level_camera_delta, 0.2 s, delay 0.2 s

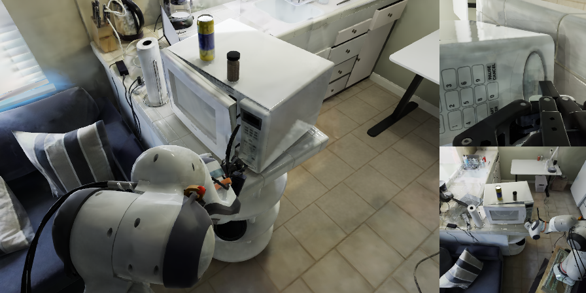R 82 819 622, 65 43 63, -30 90 -31, 1. Camera 864, 0 75 66, 100 1 0

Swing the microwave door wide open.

R483402501513487488499
